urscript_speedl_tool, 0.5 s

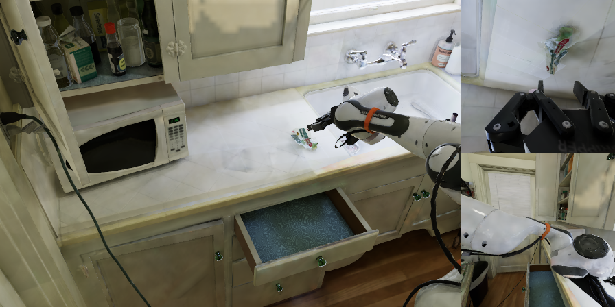R 317 971 1222, -53 70 49, -68 -1 -73, 54. Camera 1075, 0 68 74, 100 0 0

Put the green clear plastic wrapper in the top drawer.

speedl(in_tool([0.029, 0.003, 0.088, 0.00, 0.00, 0.00]), a=5)
rq_move(100)
